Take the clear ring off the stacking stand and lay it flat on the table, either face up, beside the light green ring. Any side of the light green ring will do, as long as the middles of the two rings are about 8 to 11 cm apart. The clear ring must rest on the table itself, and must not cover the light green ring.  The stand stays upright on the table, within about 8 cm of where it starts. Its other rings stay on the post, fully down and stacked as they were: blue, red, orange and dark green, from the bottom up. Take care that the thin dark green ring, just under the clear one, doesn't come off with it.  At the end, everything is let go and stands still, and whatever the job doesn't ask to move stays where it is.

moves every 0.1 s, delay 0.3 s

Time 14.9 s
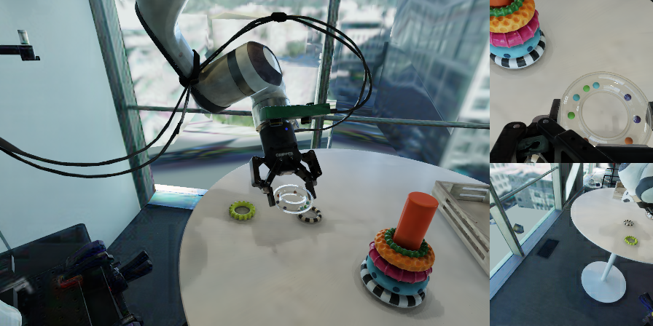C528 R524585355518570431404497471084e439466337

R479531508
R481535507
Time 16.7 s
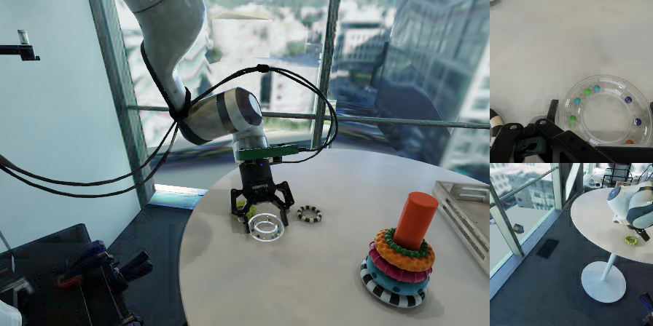C528 R514608360519571432404499472087e443475344

R498499499
R497491501
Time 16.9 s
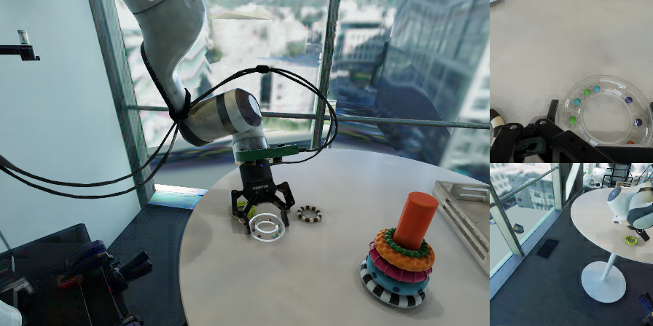C528 R514608360520571432404499471087e443475344

R497483503
R495467508
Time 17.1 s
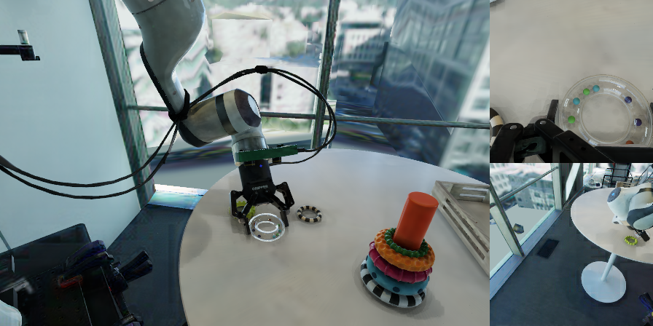C528 R514608360520570432404500471087e443475345

R494452511
R491441512
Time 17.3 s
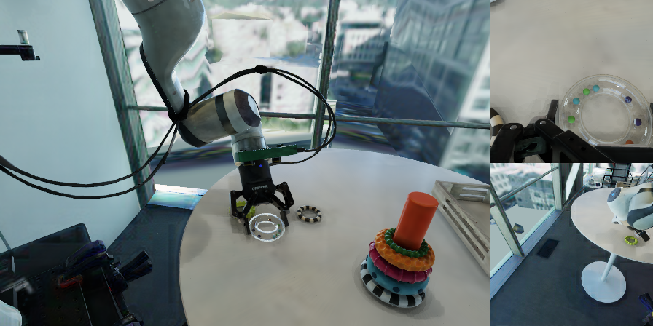C528 R514608361520570432404500471087e443475345

R487436513
R486452509500501504500
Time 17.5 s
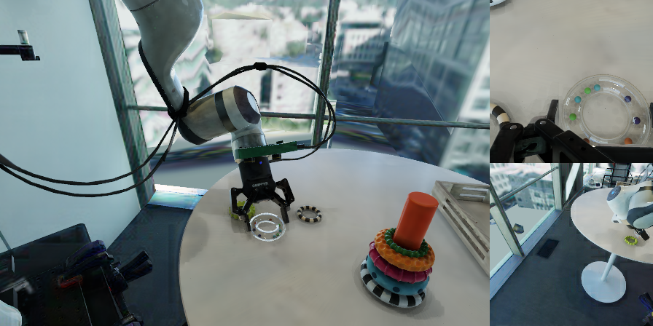C528 R515604363522570433404502471087e441473344

R487470504500502505500
R488486499499502505500
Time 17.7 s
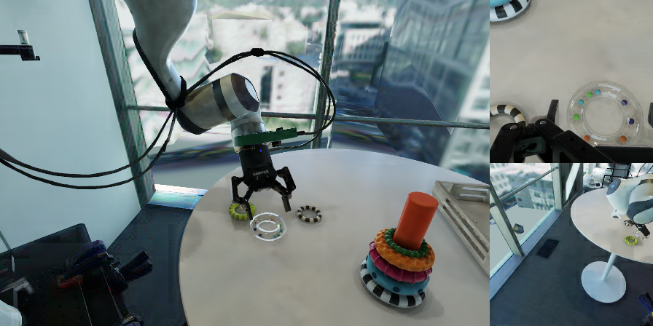C528 R516595365524570433405503470087e438470343

R488494496499502505500
R489497496499501505500
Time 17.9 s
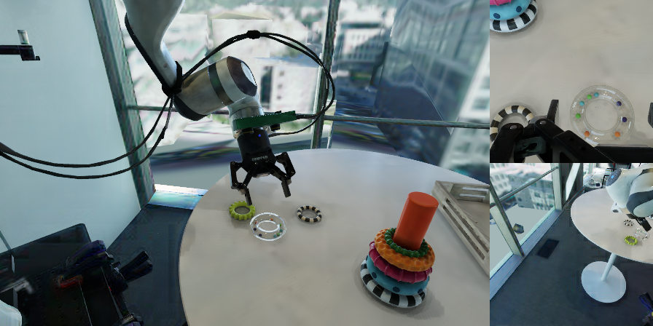C528 R515589367524570433405504470087e436467342

R490496497499501505500
R492495498499501504500
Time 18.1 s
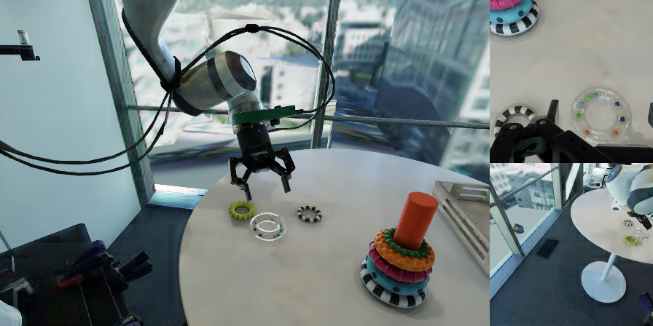C528 R515589367524570433405504470087e436467341

R495495499500501503500
R498496500
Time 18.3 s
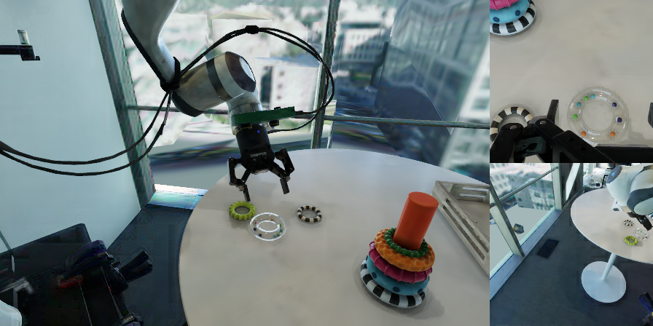C528 R514589366522570432404502471087e436467341

R500497500
hold
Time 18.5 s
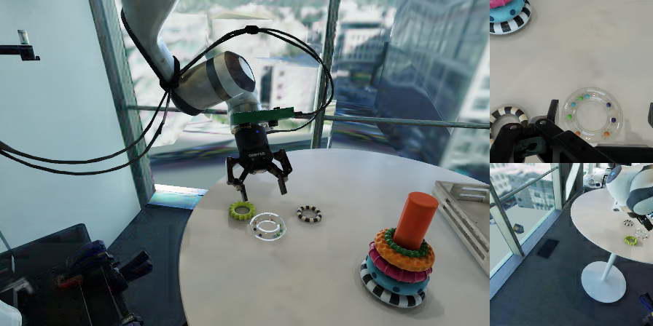C528 R512588366521570432404500471087e435466341

hold
hold
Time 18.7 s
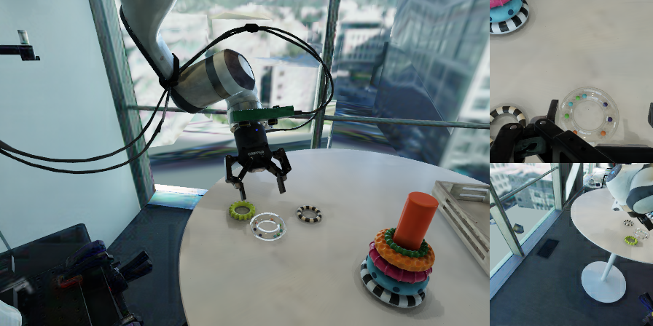C528 R512588366520571432404500471087e435466341

hold
hold
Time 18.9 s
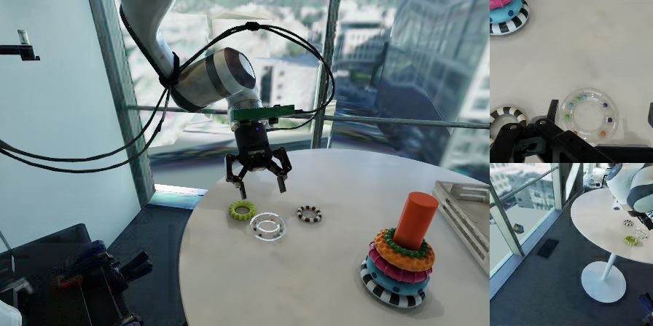C528 R512587366520571432404500471087e435466340

hold
hold
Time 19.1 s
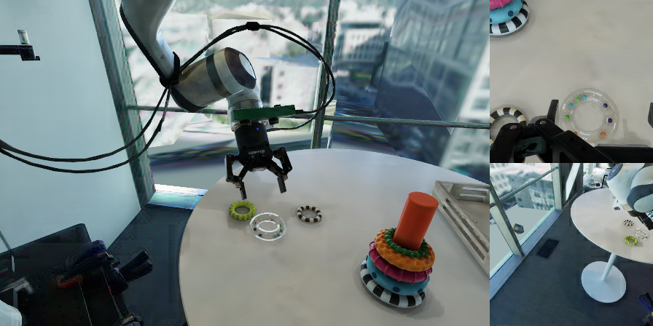C528 R512587366520571432404500471087e435466340

hold
hold
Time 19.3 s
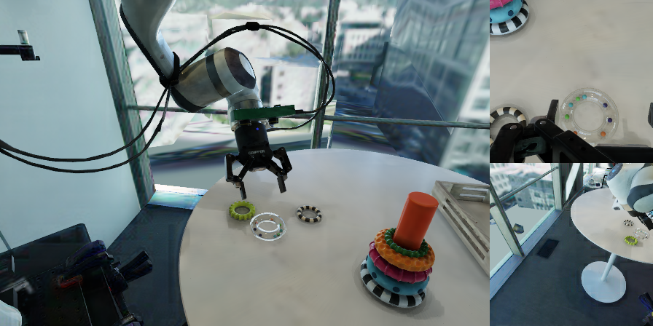C528 R512587366520571432404500471087e435466340

hold
hold
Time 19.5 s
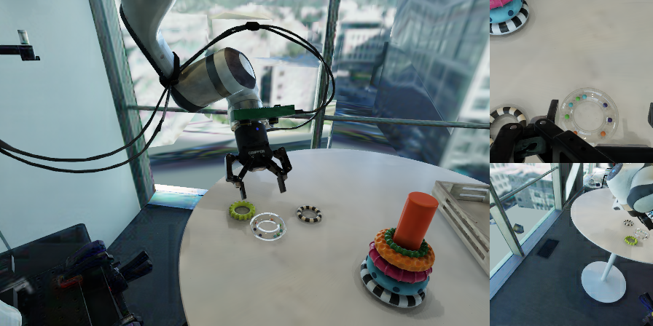C528 R512587366520571432404500471087e435466340

hold
hold
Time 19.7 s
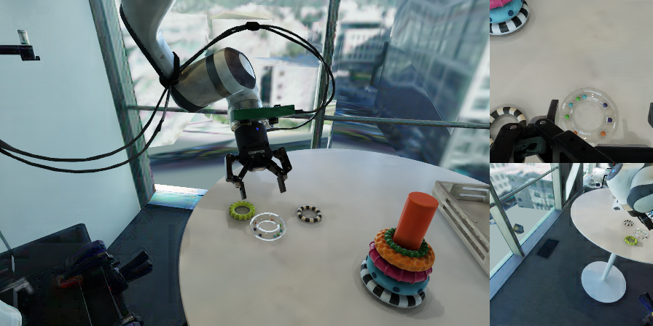C528 R512587366520571432404500471087e435466340

hold
hold
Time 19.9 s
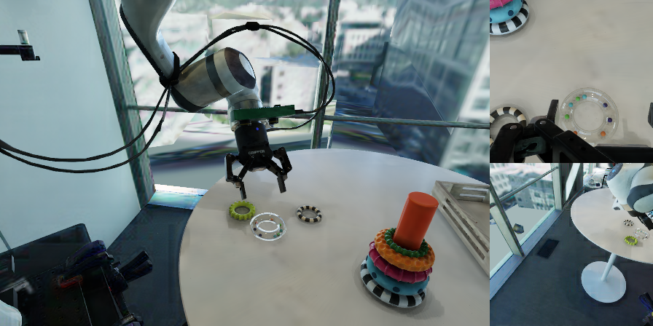C528 R512587366520571432404500471087e435466340

hold
hold
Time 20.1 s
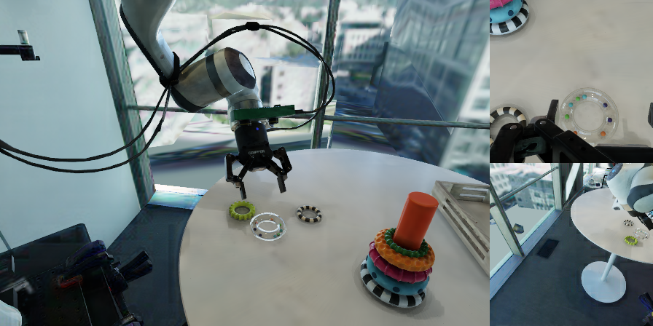C528 R512587366520571432404500471087e435466340

done
